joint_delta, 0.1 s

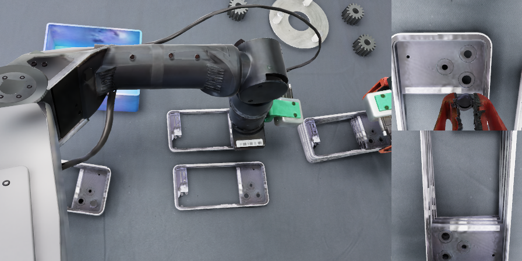R joints 25 125 -59 -11 -73 -28, 368 -263 94, -2 19 -98, 100 6 -1, 93. L joints -19 169 -80 24 79 2, 379 -15 49, 0 -18 -98, -100 3 0, 9. Camera 163 197 696, 31 -19 -93, -9 -98 17

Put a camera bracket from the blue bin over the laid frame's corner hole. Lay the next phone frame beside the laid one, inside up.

R500500500500500500501 L518520476519498494491
